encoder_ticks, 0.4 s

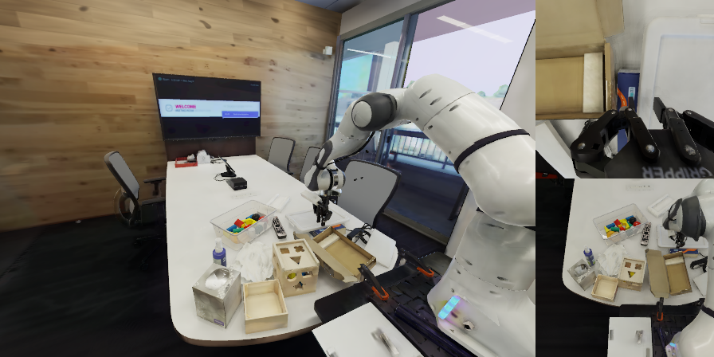R joints 6 53 -12 -102 17 149 73, 611 -69 83, -7 1 -100, 100 -2 -7, 35. Camera -106 577 656, 86 -39 -34, -41 -91 2
2111,2650,1914,888,2240,3745,2881,35

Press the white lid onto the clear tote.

2111,2684,1916,905,2247,3781,2892,35
